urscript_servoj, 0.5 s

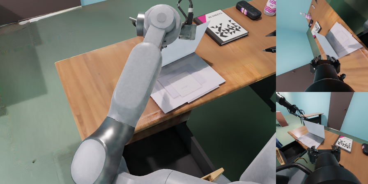R joints -132 51 110 122 49 -33 -51, 303 -456 195, 76 29 -58, 37 -93 3, 88. L joints -13 -70 27 -98 22 16 73, 558 -134 259, 44 -56 -70, -44 54 -71, 30. Camera 104 418 846, 44 -43 -79, -69 -72 0
servoj([-2.2999, 0.8988, 1.9237, 2.1276, 0.8634, -0.5777, -0.8949]) # right
rq_move(0) # right
servoj([-0.2285, -1.2242, 0.4647, -1.7067, 0.3782, 0.2851, 1.2764]) # left
rq_move(169) # left

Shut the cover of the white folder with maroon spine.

servoj([-0.2599, -1.2236, 0.5247, -1.5913, 0.3467, 0.2245, 1.1794]) # left
rq_move(168) # left
